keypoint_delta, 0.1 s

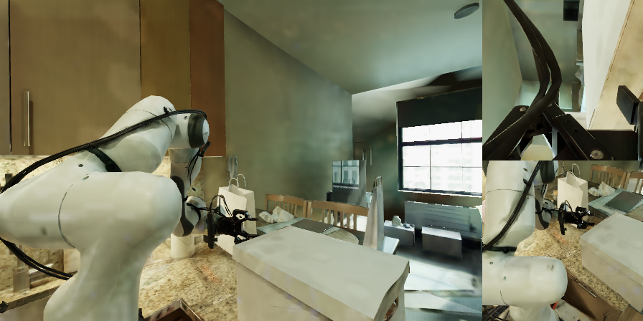R 58 264 764, 92 -6 -38, 4 100 -5, 58. Camera 547, 0 0 100, 100 2 0

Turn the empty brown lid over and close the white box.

R472486516499503498499494497
